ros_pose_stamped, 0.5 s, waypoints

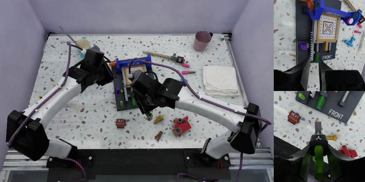R 188 -27 172, 42 28 -87, 55 -83 0, 36. L 327 118 169, 61 -27 -74, 21 -85 49, 17. Camera -168 10 949, 48 0 -88, -1 -100 0
right_pose: {position: {x: 0.1883, y: -0.0268, z: 0.1723}, orientation: {x: -0.925, y: -0.277, z: -0.249, w: 0.075}}
right_gripper: {position: 0.0360}
left_pose: {position: {x: 0.3273, y: 0.1181, z: 0.1690}, orientation: {x: 0.915, y: 0.183, z: 0.293, w: 0.208}}
left_gripper: {position: 0.0170}

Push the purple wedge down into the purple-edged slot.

right_pose: {position: {x: 0.1881, y: -0.0266, z: 0.1704}, orientation: {x: -0.925, y: -0.278, z: -0.247, w: 0.072}}
right_gripper: {position: 0.0000}
left_pose: {position: {x: 0.3265, y: 0.1157, z: 0.1335}, orientation: {x: 0.981, y: 0.108, z: 0.159, w: 0.016}}
left_gripper: {position: 0.0158}
